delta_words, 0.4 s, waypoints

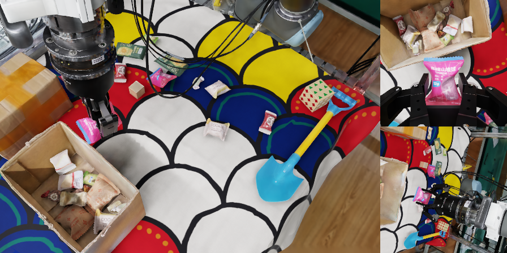R -144 516 297, -6 99 -9, -53 4 85, 49. Camera 744, 4 87 49, 100 -4 0

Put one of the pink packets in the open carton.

R left 60 down 41 near 76 tipnear 2 tipleft 1 open 3
